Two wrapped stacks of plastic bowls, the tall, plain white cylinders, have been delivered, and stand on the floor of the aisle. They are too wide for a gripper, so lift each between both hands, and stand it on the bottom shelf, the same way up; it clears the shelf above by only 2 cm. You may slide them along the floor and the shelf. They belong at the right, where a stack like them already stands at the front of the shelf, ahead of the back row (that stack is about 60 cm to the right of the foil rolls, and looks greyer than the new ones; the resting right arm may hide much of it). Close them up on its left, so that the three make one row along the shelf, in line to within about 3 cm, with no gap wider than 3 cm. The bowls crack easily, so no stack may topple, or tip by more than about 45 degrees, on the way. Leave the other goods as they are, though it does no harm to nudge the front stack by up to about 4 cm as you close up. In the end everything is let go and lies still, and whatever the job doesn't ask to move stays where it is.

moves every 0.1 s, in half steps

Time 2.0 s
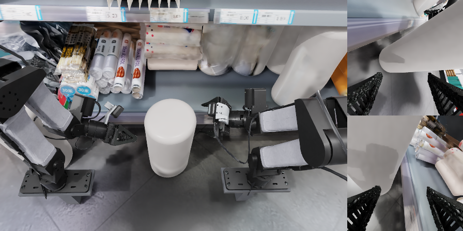C554 R530668362413542526507457590094 L473678348590543502537425445094

R451540445558426507500 L562492459508530466500
R453538445554430509500 L556490461506528468500
R460524458548442511500 L546482468505522472500
R465514472541452512500 L537476476507518474500
R474496491533468512500 L525472487507512480500
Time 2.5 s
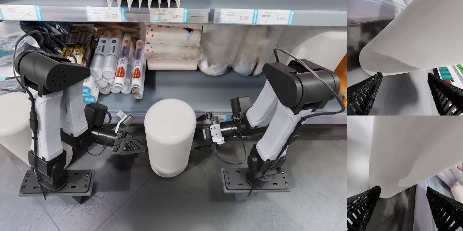C554 R524679353409540503477442578094 L481681341594533490522422442094

R482488497523480511500 L515476491505508484500
R488482497513488511500 L508478492503508488500
R490484495507490510500 L505486488500508492500
R490486493503492510500 L503490486498508494500
R490486491501492510500 L503492486498508494500
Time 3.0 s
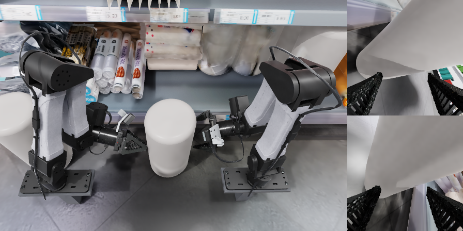C554 R522679354408538502474434570094 L483679342595530490518422439094

R492490494500494508500 L501492488498506496500
R496494494498496506500 L501496490
R498498496 L498500494
L498500496
hold
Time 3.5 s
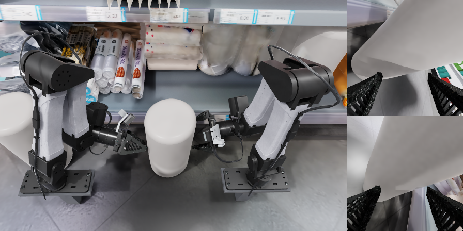C554 R521677353406535499474432569094 L483677340595527487514422439094

hold
hold
R488502495 L518500505
R474504491498500502500 L534500508500500504500
R471500480496496506500 L543492522508496500500
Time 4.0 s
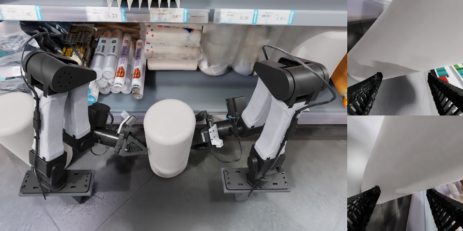C554 R519677352406533497474431567094 L484677338595527484513421440094

R475494479496496506500 L543484548518490497500
R481484483498496508500 L537476562524486491500
R483480479500492508500 L541468566531488488500
R483474481503488512500 L541458566535490484500
R483468483505486514500 L543450564539492480500
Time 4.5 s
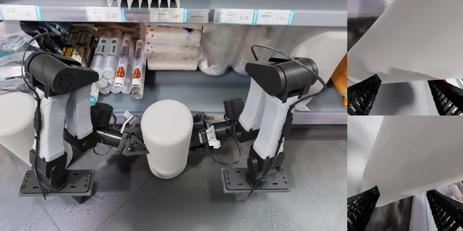C554 R517677351405531496475432569094 L487678338595529484515419443094

R485458485507486514500 L543438564541494478500
R485448485509486517500 L543424562543496478500
R487430485511488517500 L545404562543496478500
R489418483509488517500 L545388562543498478500
R493410482507490516500 L545376560543500476500
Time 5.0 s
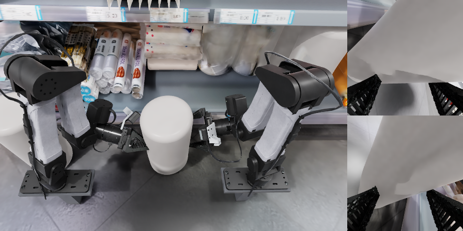C554 R517671352405530500477429567094 L487673340595529487517421441094

R495410482503490516500 L547374559539500478500
R499412482501490516500 L549372559537502478500
R499412484499490514500 L549370559537502478500
R501410486499490514500 L551368557535502478500
R501406486499490514500 L551364555535502478500
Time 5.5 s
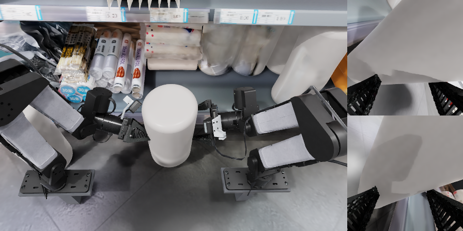C554 R519660353405529506482427566094 L489662343595529488515422439094

R505402488501490516500 L553358553535502478500
R507398486501492516500 L555354551533504478500
R501416482501486516500 L550374543533504478500
R503412478501488518500 L552370541531504478500
R507406478501488518500 L554364537531506476500
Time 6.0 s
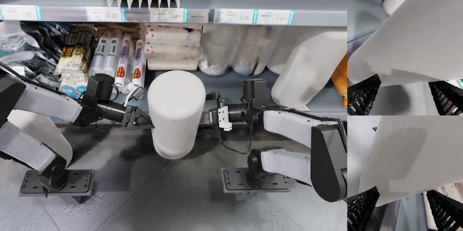C554 R523651356405530513487427568094 L492652348595528488515423438094

R503412474503486520500 L550370535531506476500
R507398476507488520500 L554358537533506474500
R511392475507490522500 L558352533533508474500
R505400474509488523500 L554360531533508474500
R507396472511492521500 L557360529534508470500
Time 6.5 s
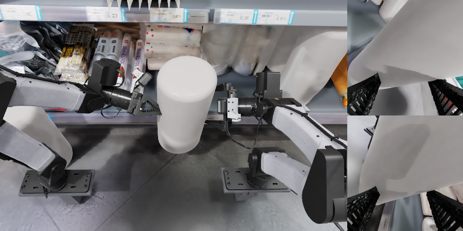C554 R529642358407530522495431572095 L498642352596526487512423438094

R512394471515494521500 L561364525530510468500
R522388469515500519500 L571360524528514465500
R524394465511504519500 L575364520526516465500
R512414457509498519500 L564388507522516469500
R501432452507492518500 L552404495518516471500
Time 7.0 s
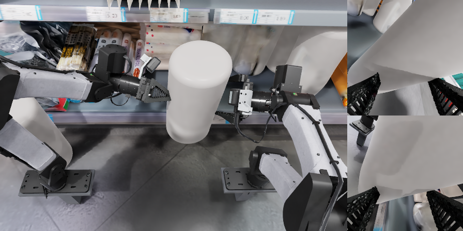C554 R537632359412529536505428569095 L505631357597520486506425434094

R493440450505488520500 L545414488517516473500
R488442453507488520500 L545416490517514473500
R484442459511486521500 L538414492521514473500
R480442463513484521500 L534416494523512475500
R478444467513482521500 L532418494523510475500
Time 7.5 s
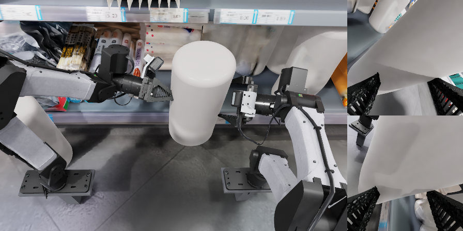C554 R539631357413531540508430571095 L507630357597517483502423436094

R478444469513482521500 L532418494523510477500
R478444469513482521500 L532418494523510477500
R478446469513480521500 L532418494523510477500
R478446469511480521500 L532420494523510477500
R478446469511480521500 L532420494523510477500
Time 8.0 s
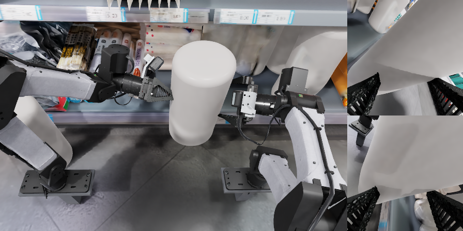C554 R539631357414531540508430571095 L507630357597517482502423436094

R478444469513480521500 L532420494523510477500
R478446469513482521500 L532420496523508477500
R478446471513482521500 L532420496523508477500
R478446471513482521500 L532422496523508477500
R479448477513482519500 L532424500523508475500
R481450481513482517500 L534428504523508475500
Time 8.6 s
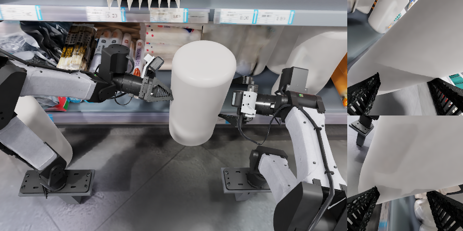C554 R539631357414531540508430571095 L507630357597517482501423437094

R488452497515484515500 L541432520523510473500
R495450514517486515500 L546432537525510473500
R504448536517488517500 L557430557525512475500
R509444551519488517500 L562424571525512475500
R498440534521486517500 L553420551527510475500
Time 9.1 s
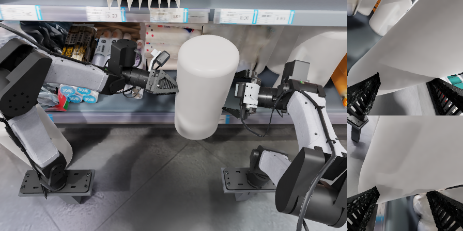C554 R544632366416534542509432572095 L512632367597514480499421438094

R498442536523486517500 L553424549527512475500
R498446538521486519500 L557426549527514477500
R494446530521486519500 L554426541527514477500
R496444538523484519500 L556428545525512479500
R496448538521484517500 L558430543525514479500
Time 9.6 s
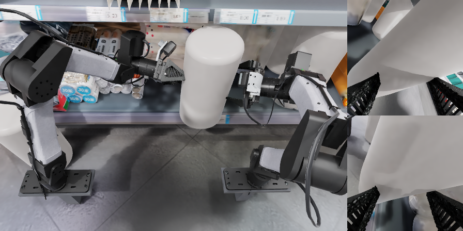C554 R549632376417533545511431572095 L517632379597512479496422438094

R503448554519486517500 L567428558523516479500
R503450558519486517500 L569430560523516481500
R499454554519486517500 L567434554521518483500
R497456552519486517500 L567438550521518483500
R490458540517484517500 L562440533521516483500
